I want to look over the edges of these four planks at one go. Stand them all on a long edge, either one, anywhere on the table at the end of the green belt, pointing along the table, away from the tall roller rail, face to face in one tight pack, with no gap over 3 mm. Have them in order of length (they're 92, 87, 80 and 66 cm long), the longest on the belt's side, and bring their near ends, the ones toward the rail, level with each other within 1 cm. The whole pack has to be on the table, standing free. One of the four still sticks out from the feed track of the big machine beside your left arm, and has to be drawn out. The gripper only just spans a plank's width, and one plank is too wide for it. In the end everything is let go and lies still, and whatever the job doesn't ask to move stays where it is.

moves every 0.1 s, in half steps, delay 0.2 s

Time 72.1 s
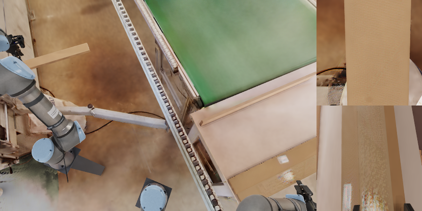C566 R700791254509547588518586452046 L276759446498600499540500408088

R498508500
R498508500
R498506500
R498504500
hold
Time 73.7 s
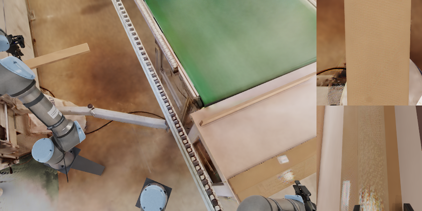C566 R699793255508546589519587454046 L276759446498600499540500408088

R479534546
R485524534
R489518525
R492490518
R494466518
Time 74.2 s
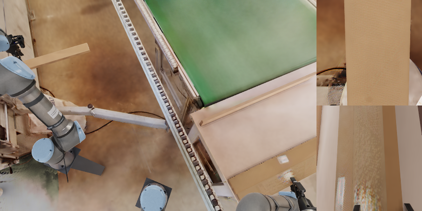C566 R697797260509546589519586454046 L276759446498600499540500408088

R493450516
R495438515
R497446513500498500460
R498460511500498500460
R500472508500498500460
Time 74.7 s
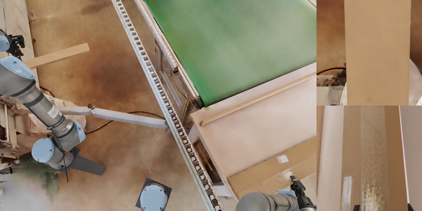C566 R696792261508546588519587453046 L276759446498600499540500408088

R501480506
R501464506500500498461
R501444504500500498476
R503448503500500498480
R501456504500500498480
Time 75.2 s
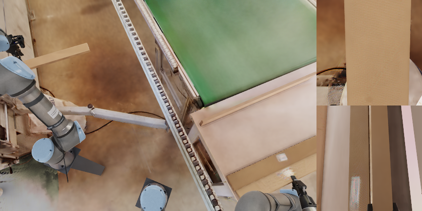C566 R696789262508546588518586453019 L276759446498600499540500408088

R501470504502500498480
R501482504
R501488504
R501488504
R500490502
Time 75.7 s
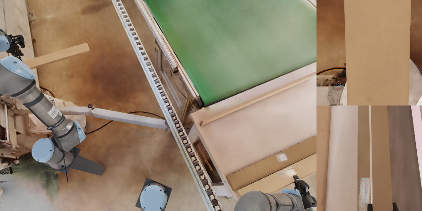C566 R696785262508546588519586453019 L276759446498600499540500408088

R500492502
R500496502
hold
hold
hold
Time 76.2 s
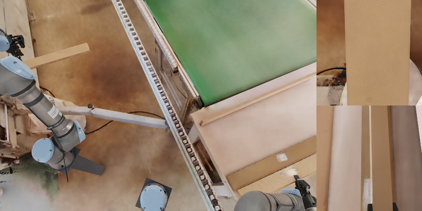C566 R696783262508545589519587454019 L276759446498600499540500408088

hold
R491482523489500496490
R481462545478500493490
R464438588460500484490
R452418624444500480490
R439420655435500474490
R429426678428500471490
R424446689428500471490
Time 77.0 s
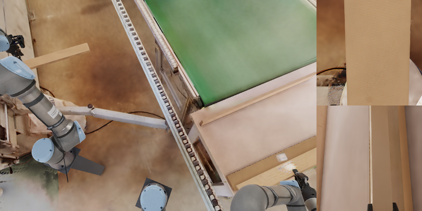C566 R692776274511560579525576439019 L276759446498600499540500408088

R420464698427500469490
R418480703428500471490
R417488705428500471490
R417494705430500471490
R415496708429500469490
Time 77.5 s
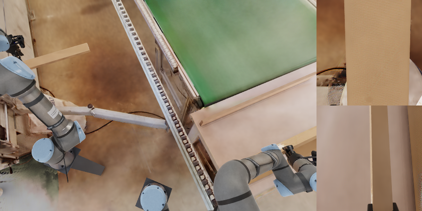C566 R680770304521583552534543417019 L276759446498600499540500408088

R418510701430500471490
R419524697432498470490
R439558649448500477490
R460586605465500483490
R476594559479500490490
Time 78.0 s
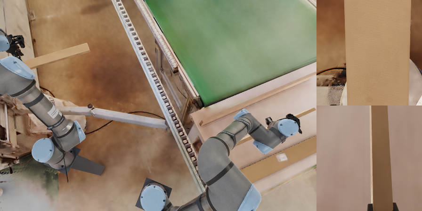C566 R668771334534592520539506408019 L276759446498600499540500408088

R488586529488500494490
R494562512493500497490
R497542505
R498524500
R500516498
